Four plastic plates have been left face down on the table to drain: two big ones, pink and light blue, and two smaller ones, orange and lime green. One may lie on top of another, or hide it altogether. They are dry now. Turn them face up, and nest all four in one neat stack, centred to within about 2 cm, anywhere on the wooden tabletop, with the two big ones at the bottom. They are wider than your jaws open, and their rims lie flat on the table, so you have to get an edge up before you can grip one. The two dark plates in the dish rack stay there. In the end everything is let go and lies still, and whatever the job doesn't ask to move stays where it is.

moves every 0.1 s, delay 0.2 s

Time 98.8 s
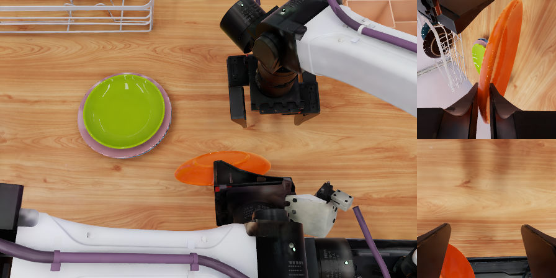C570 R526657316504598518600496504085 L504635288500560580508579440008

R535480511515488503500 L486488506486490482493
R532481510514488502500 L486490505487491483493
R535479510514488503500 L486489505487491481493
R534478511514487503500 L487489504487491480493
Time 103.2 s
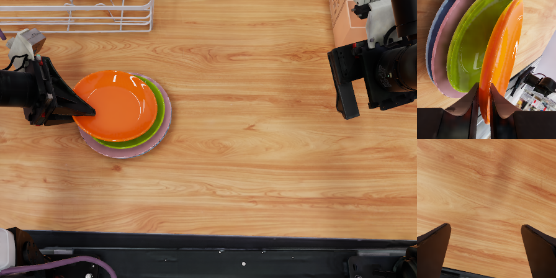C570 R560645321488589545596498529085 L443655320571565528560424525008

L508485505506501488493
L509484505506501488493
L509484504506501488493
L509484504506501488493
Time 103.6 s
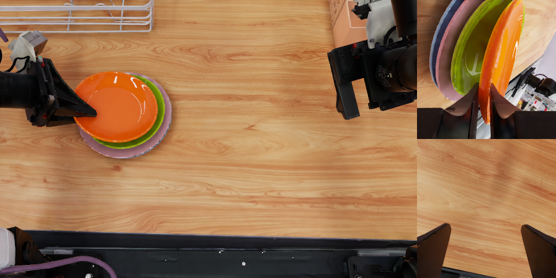C570 R560645321488589545596498529085 L443657320571565529560424525008

L508484504505501489493
L507485503504501490493
L507487502504501492493
L506490502503501494493
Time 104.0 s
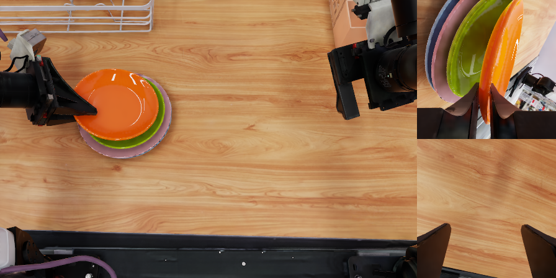C570 R560645321488589545596498529085 L444655320573561530557421523008

L504493501502501496493
L502495501
L501497500
hold
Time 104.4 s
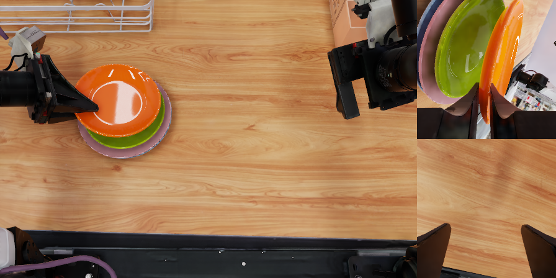C570 R560644321488589545596498529085 L445653321577556531552417521008

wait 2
L501506500
L502512499
L503518499
L504524497
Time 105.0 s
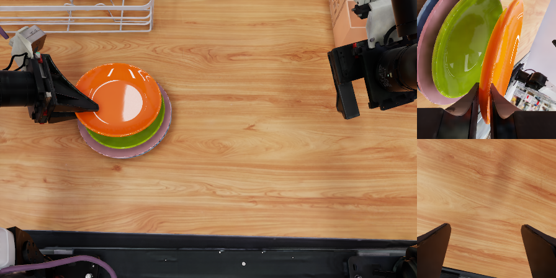C570 R560644321488589545596498529085 L445653321577555532551417520008

L503521497
L503516498
L502510500
L502509500
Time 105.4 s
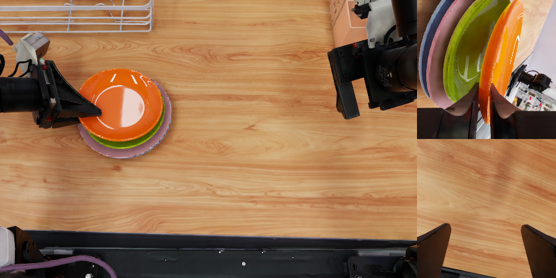C570 R560644321488589545596498529085 L446657321577555532551417520008

L503512498
L503514497
L504510497497499500514
L504505497497499500509
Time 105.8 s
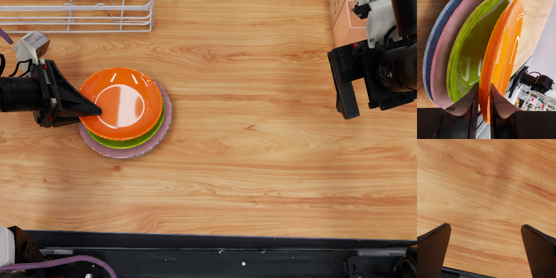C570 R560644321488589545596498529085 L445658321577555533552416518008

L503498497498500500517
L501493497498500500507
L494493494498500500507
L487492493
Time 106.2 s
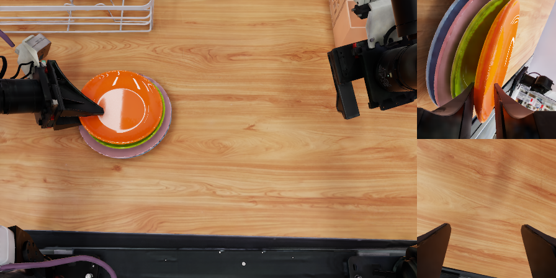C570 R560644321488589545596498529085 L446659321577555533551416520021

L478491493
L471491492
L469477490
L469465485
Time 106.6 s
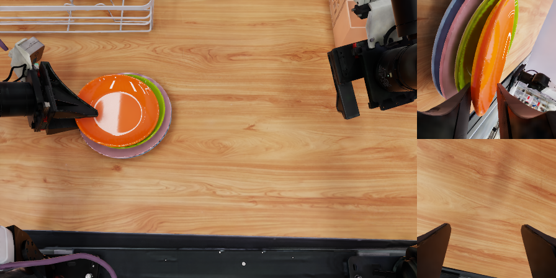C570 R560644321488589545596498529085 L442658319577554533550416521025

L471457483498503501532
L472454480498504501532
L475455476497504501540
L475456474496504501529
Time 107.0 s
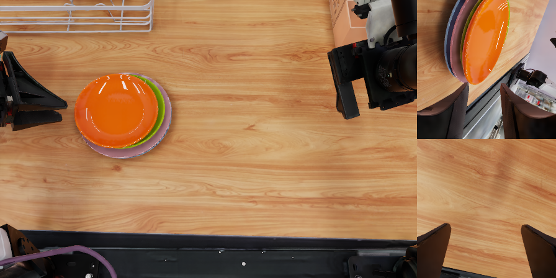C570 R560644321488589545596498529085 L431648319576554536550416519045

L485469477495504501523
L493482479495505502508
L501495482494505502500
L502500485494504503500
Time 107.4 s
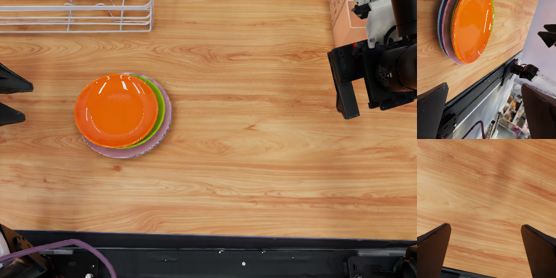C570 R560644321488589545596498529085 L423636316577552538549415518084

L500502488495504504500
L500502490496504505500
L499502491496503504500
L499501494498502504500
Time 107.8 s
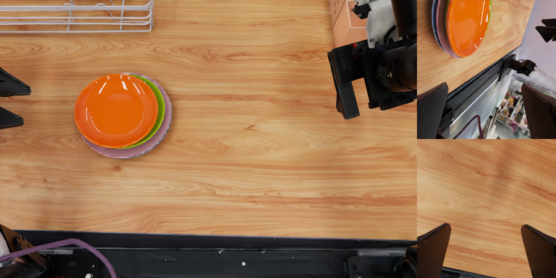C570 R560644321488589545596498529085 L424635314578551535548414519084

L499500497499501503500
hold
hold
hold
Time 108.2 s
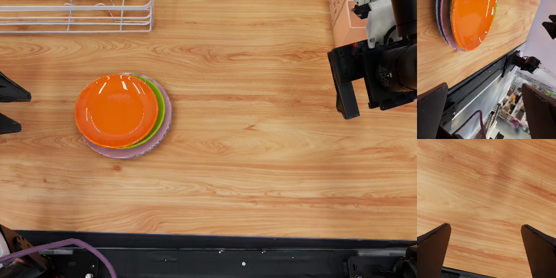C570 R560644321488589545596498529085 L423636312577555532552417520084

L500500502
hold
hold
hold
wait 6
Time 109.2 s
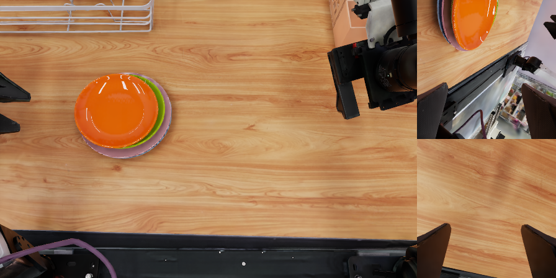C570 R560644321488589545596498529085 L423635312577556532552417520084

hold
hold
hold
hold
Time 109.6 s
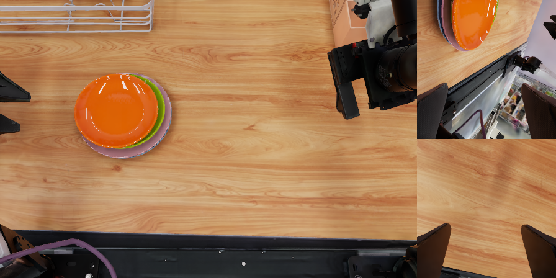C570 R560644321488589545596498529085 L423635312577556532552417521084

hold
hold
hold
hold
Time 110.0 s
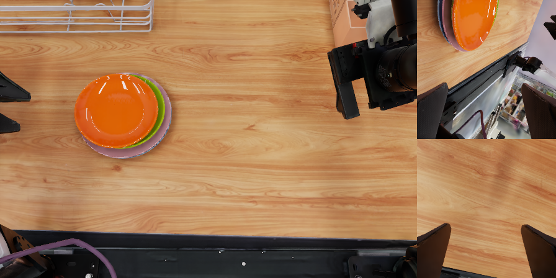C570 R560644321488589545596498529085 L423636312576556532552417520084

done
